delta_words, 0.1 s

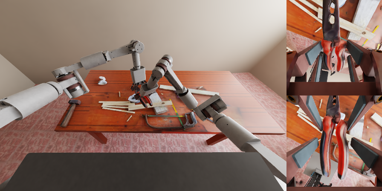R 0 521 422, -18 92 36, 89 0 45, 77. L -16 524 456, 10 98 -20, 89 0 45, 62. Base. Camera 768, 0 77 64, 100 0 0

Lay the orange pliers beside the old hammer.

R right 3 up 9 near 2 tipaway 0 open 1 L right 0 close 41
